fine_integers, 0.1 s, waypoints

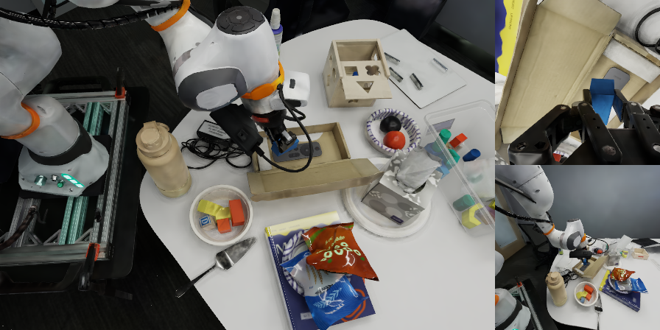R 507 -27 155, 24 -5 -97, -51 84 -18, 30. Camera 409 -407 804, 3 45 -89, 100 -6 0
50716,-2667,15469,-8086,27993,-1762,3002

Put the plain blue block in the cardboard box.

56334,997,13113,-3715,28355,-2025,0
